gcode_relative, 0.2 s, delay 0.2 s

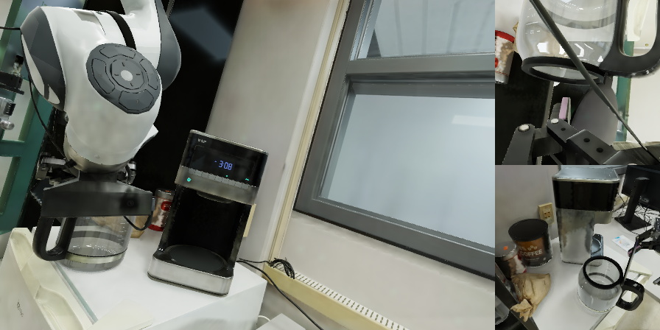R 586 203 190, 32 80 -51, -95 29 -14, 87. Camera 361 -323 304, 82 58 2, 55 -79 28

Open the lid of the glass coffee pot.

G91 G1 X6.9 Y0.5 Z-1.8 A0.0 B-0.1 C-0.2 S87.3
